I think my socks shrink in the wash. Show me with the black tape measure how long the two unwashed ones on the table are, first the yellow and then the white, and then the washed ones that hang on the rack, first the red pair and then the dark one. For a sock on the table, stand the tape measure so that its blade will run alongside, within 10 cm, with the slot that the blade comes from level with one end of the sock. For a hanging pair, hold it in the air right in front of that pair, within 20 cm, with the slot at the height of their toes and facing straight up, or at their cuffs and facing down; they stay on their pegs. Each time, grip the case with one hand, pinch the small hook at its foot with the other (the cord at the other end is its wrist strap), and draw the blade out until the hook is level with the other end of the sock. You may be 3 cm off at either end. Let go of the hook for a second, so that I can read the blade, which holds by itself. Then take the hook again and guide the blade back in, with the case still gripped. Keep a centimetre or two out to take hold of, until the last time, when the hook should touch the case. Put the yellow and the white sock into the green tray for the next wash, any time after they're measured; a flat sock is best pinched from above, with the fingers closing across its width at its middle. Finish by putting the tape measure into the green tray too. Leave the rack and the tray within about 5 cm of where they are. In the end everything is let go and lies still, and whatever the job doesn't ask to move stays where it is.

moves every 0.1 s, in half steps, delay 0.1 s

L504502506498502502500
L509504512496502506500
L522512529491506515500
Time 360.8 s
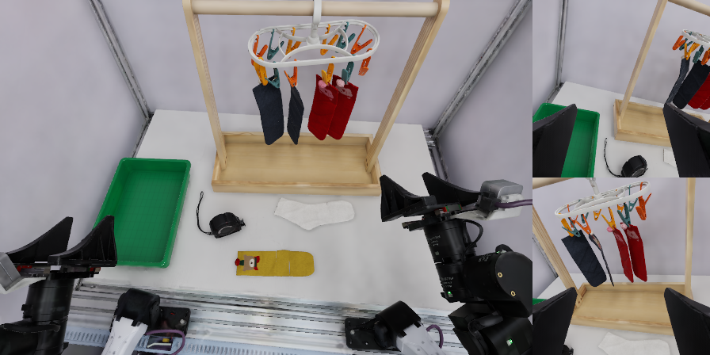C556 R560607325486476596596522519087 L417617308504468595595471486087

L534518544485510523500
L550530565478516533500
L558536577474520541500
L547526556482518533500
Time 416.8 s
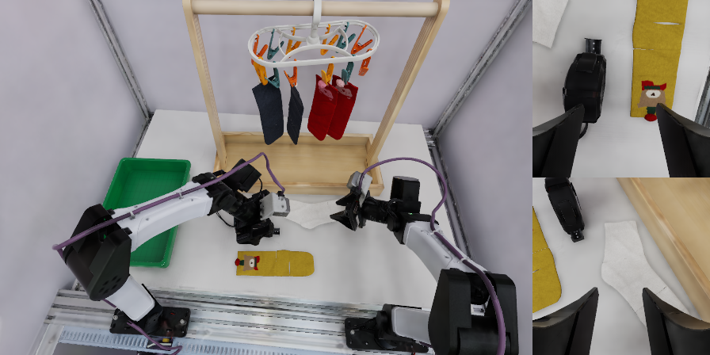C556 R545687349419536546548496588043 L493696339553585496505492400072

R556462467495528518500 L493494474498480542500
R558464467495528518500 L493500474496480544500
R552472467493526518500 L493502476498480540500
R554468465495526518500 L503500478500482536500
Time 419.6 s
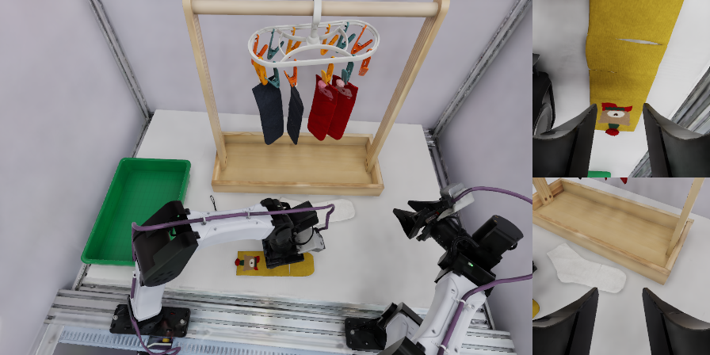C556 R581663340455514588589500546043 L503713325513599498516496401044

L486512497503496510500
L488510497500498508500
L490506497
L492502498
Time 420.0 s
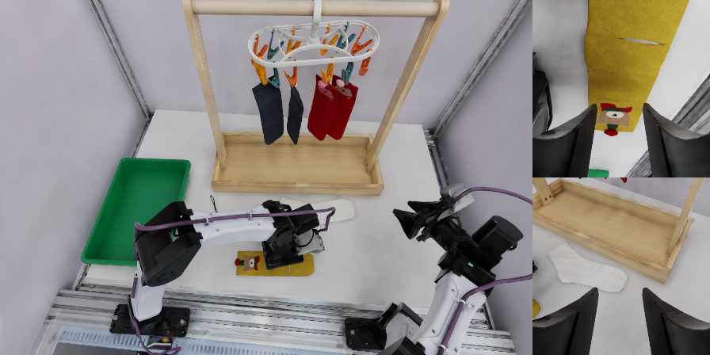C556 R581663340455514588589501546043 L502714324510600499517497402044

L494498498
L496498498
L498498498
hold
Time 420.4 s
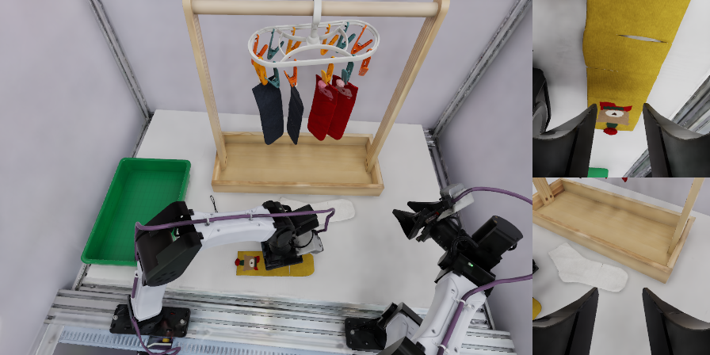C556 R581663339455514588589501546043 L501715324509600499517497402044

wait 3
L504502504502500498500
L508506506502500496500
L508516506
L508528506502500494500
L508536504
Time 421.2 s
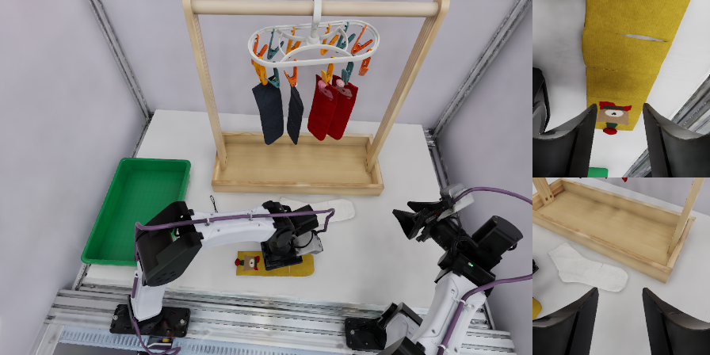C556 R581663339455514588589501546043 L501715324508600499517497402044

L506536504
L510532503502502496500
L512526505
L512524505502500496500
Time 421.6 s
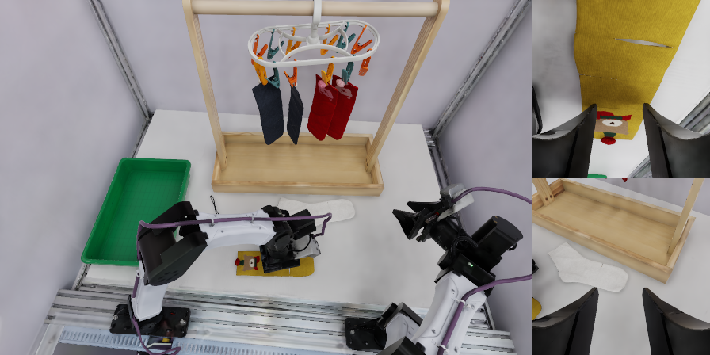C556 R581663339455514588589501546043 L500720324508600498518497402044

L508526504
L506524504502500498500
L506526502
L504526502
L504524502
L504522504
L504520502500500498460
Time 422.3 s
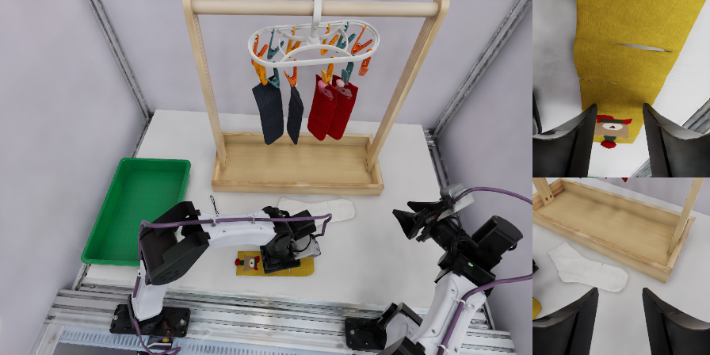C556 R581663339455514588589501546043 L500721324508600499518497402044

L504518502500500498460
L504518502500500498469
L506514502
L506514502
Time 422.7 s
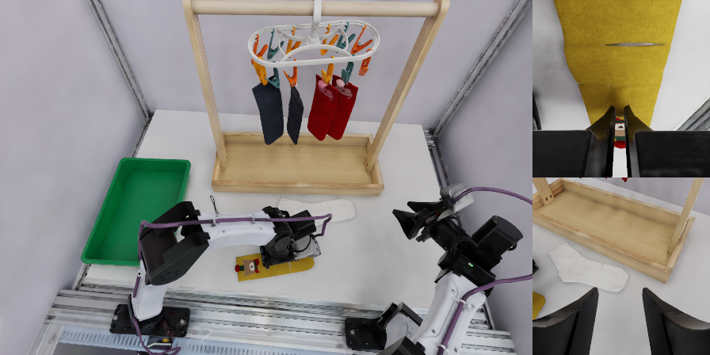C556 R581663339455514588589501546043 L500721324508600499518497402004

L504514502
L504514502
L504516502
L504516502
L504514502
L500500500500500500497
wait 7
L494490496498500502497
L486480493496500504497
L481454491496500502497
L479426491496502500497
L481392491498502494497
L494360500501500484497
